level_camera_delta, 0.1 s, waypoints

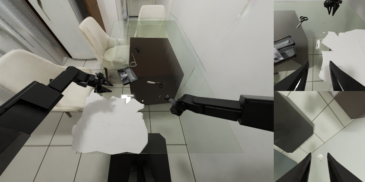R 265 596 185, 0 100 0, 69 -1 73, 35. L -176 486 308, 84 54 -4, -4 0 -100, 44. Base. Camera 609, 0 86 51, 100 0 0

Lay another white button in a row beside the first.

R500499500500501500499 L500500501500501499501 B500500500
